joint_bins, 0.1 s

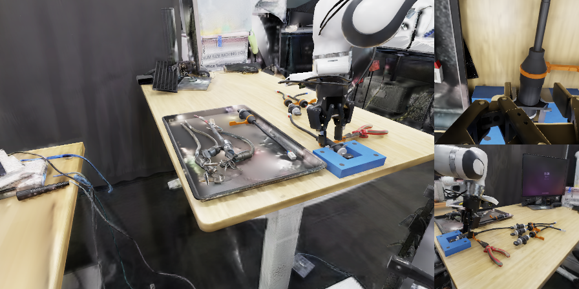R joints -72 32 59 -133 -34 131 -149, 441 -77 37, -21 9 -97, -33 -94 -1, 52. Camera 206 534 346, 66 -58 -48, -67 -74 -3

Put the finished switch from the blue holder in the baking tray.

128 130 128 128 126 128 129 150
